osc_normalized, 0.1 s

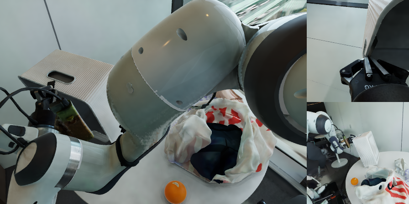R 625 447 366, 97 -16 19, 16 -17 -97, 5. Camera 77 340 706, 72 -27 -64, -35 -94 0

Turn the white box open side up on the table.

[0.055, -0.064, 0.041, 0.087, 0.092, -0.024, 1.00]
